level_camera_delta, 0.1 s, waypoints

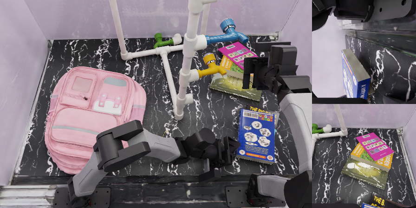R 321 726 510, 0 66 75, 100 -1 2, 74. L 256 910 347, 89 45 -4, -45 89 1, 68. Camera 953, -2 86 51, 100 3 0

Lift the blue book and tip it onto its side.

R500500500 L500510496500502500499
